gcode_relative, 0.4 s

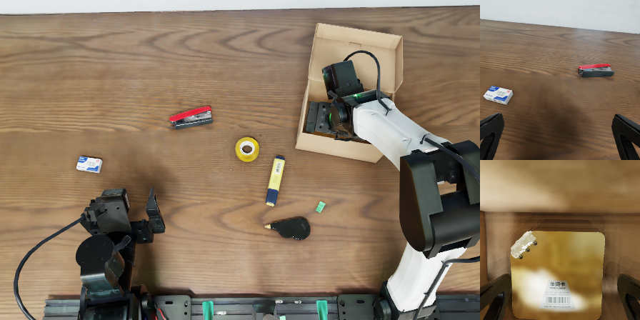R 415 -175 28, 32 -6 -95, -19 -98 0, 91. L 218 263 138, 93 4 -36, 7 -100 6, 93. Camera 28 37 895, 33 1 -95, -1 -100 -1

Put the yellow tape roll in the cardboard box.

T1 G91 G1 X6.3 Y2.2 Z69.6 A0.1 B-0.8 C3.9 S91.5
